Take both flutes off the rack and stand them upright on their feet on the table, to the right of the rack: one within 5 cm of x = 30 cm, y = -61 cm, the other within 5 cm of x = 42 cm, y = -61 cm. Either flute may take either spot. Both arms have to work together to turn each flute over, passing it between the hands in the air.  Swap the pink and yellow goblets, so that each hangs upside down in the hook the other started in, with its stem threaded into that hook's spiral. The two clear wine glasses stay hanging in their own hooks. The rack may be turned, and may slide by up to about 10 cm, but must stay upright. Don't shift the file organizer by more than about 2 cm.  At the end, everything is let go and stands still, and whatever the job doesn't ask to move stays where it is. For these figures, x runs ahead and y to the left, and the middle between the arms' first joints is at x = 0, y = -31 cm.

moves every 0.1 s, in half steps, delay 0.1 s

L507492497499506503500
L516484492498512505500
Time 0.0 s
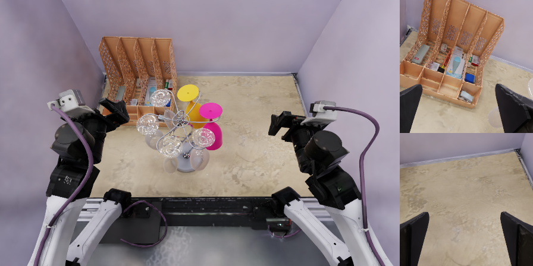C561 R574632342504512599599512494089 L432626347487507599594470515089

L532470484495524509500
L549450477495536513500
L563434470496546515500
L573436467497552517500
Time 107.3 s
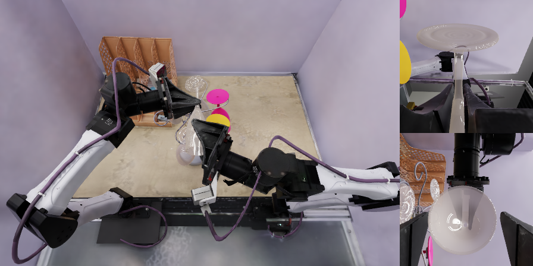C561 R497606310410504543497400502088 L502605335596502527501400503011

R500502500500500500460
R502502499502500499460
R500502500500500500461
R501502502502500499487
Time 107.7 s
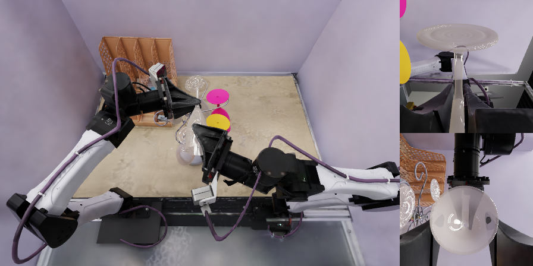C561 R497606310410504543497400502051 L502605335596502527501400503011

R501502502502500499488 L499500498501500502530
R500502500502500499488 L499500498501500502530
L499500498501500502527
hold
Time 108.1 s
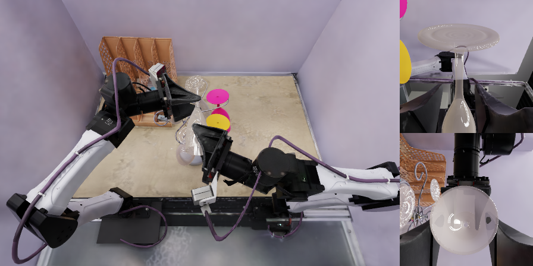C561 R497606310410504543497400502051 L502606335596502527501400504039

hold
L499496498
L499494498
R515496517497504504490 L480492494
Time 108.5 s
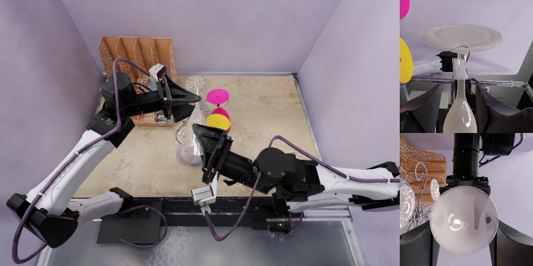C561 R497606310410504543497400502051 L502606335596503527502400504040

R529492533492508506490 L461490488
R546486554485514510490 L445488482506502499500
R556486562479516512490 L436492482508504503500
R556488562475514512490 L436504482507506505500
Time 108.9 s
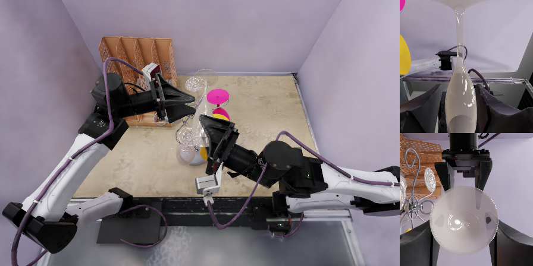C561 R502604317413501550501400504051 L497603332596501527501400500040

R557490559472514516490 L463520491511512513500
R558488557471512518490 L488526497515514517500
R555492551471512518490 L506524499519518517500
R555502551469512519490 L508518507527516518500
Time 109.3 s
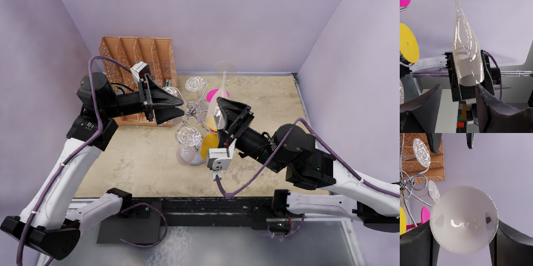C561 R513603329420500560510402514051 L491604330597504525506400493040

R555508549467512520490 L509514509531516518500
R547514542469508519490 L507512510530514517500
R546522540468508522490 L505512511532514516500
R545530538467508524490 L505514511532516516500
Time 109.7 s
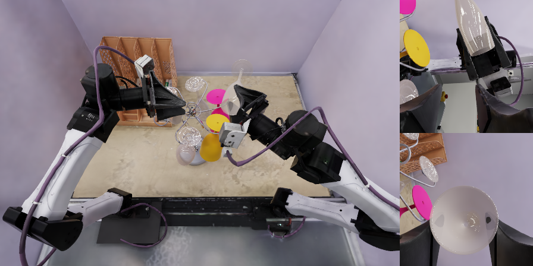C561 R523603339428501569522405524051 L492606332598509520513403479040

R536532534468508522490 L504514509529514515500
R536550538467508520490 L503512510531514514500
R531566543463508520490 L502514508531516514500
R527570543465508519490 L502510508530516512500
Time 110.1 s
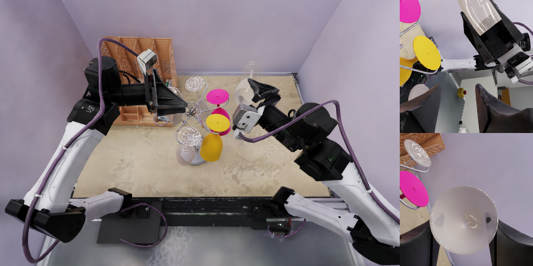C561 R532605346434500575535412531051 L492608333598513516518409463040

R529568542466510521490 L501510511530516512500
R526566541467508524490 L499512512530514512500
R525562539469508524490 L499510512529514510500
R530564545470510525490 L495510513530514512500
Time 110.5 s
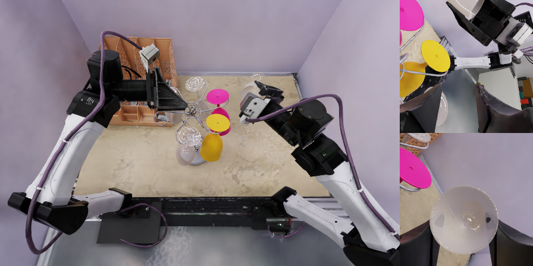C561 R540614353442506581546420539051 L492609334598517513521417448040

R528566544471508527490 L495510513532514511500
R525566543470508525490 L493508514529514510500
R528572544468510526490 L493510512529514510500
R528570544469510528490 L492510515532516511500
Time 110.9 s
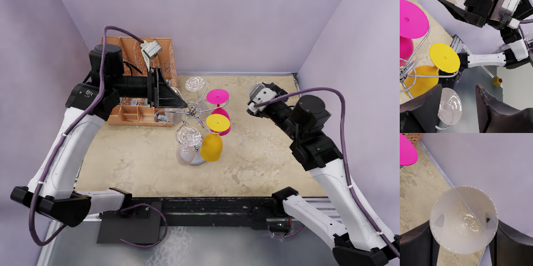C561 R548622360449511585558431543051 L492610336597520511522429434040

R526568541471508527490 L493510514529514510500
R530572543471510527490 L490512516529514510500
R531574543469510528490 L488514517529514510500
R529568537471510527490 L488512517527514509500
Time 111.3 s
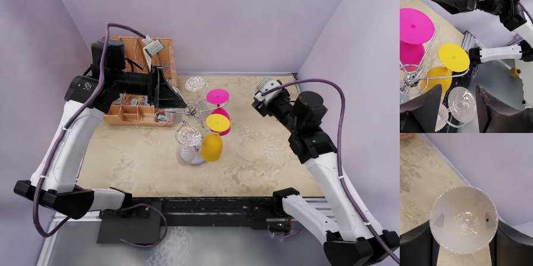C561 R555631366455516588569444546051 L491610337597524509521442421040

R532572538469510528490 L487512519528514509500
R532572540470512530490 L486514518528514509500
R531568536473510526490 L488512517526514508500
R533574537469512528490 L488512517528514509500
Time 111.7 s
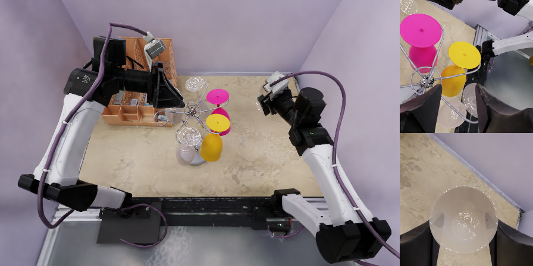C561 R562640373461522589579458545051 L490612340596527508519457412040

R533574537469512528490 L486514518529516510500
R530566535471510527490 L488516517527514509500
R533568537471512527490 L486518518525516510500
R535564541469512528490 L486522518525516510500
